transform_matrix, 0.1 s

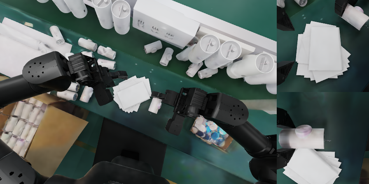R 313 -60 73, 5 31 -95, 13 94 32, 44. L 346 143 103, 17 -36 -92, -55 74 -39, 69. Camera 264 29 764, 7 2 -100, 23 -97 0
right matrix: -0.990 0.131 0.048 0.313 0.139 0.940 0.311 -0.060 -0.004 0.315 -0.949 0.073; gripper: 0.044
left matrix: -0.817 -0.553 0.167 0.346 -0.572 0.737 -0.360 0.143 0.076 -0.390 -0.918 0.103; gripper: 0.069

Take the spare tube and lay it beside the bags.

right matrix: -0.990 0.132 0.044 0.316 0.139 0.950 0.278 -0.064 -0.005 0.282 -0.959 0.070; gripper: 0.000
left matrix: -0.782 -0.591 0.198 0.352 -0.620 0.703 -0.349 0.154 0.067 -0.395 -0.916 0.100; gripper: 0.070
